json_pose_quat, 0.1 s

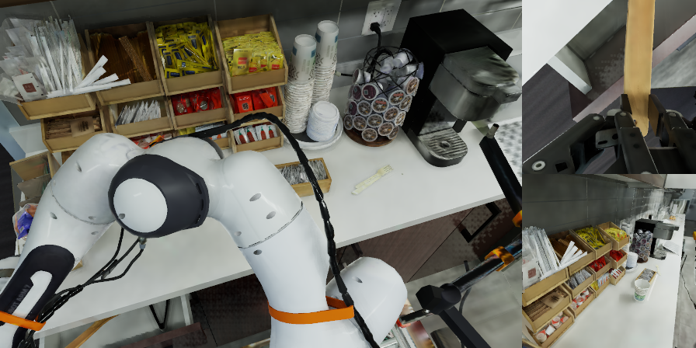R 180 571 2, -28 -8 -96, -63 -74 24, 22. Camera -100 158 904, 58 -19 -79, -30 -95 1
{"arm": {"position": [0.180, 0.571, 0.002], "rotation": [0.085, 0.925, -0.352, -0.116], "gripper": 0.022}}

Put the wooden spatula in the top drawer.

{"arm": {"position": [0.203, 0.573, -0.020], "rotation": [0.070, 0.964, -0.235, -0.103], "gripper": 0.000}}
